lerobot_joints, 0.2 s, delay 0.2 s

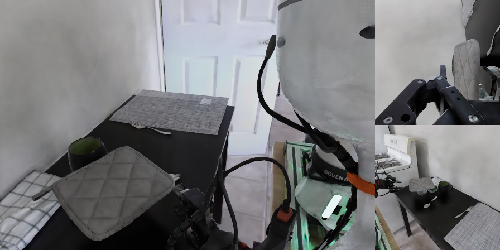R joints 53 31 22 -138 -67 76 83, 301 207 151, 73 -68 -3, -2 2 -100, 49. Camera 182 508 511, 27 -81 -52, -95 -31 -2
{"j1.pos": 52.9, "j2.pos": 31.2, "j3.pos": 22.2, "j4.pos": -138.1, "j5.pos": -67.3, "j6.pos": 75.5, "j7.pos": 82.6, "grip.pos": 55}

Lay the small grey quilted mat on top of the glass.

{"done": true}
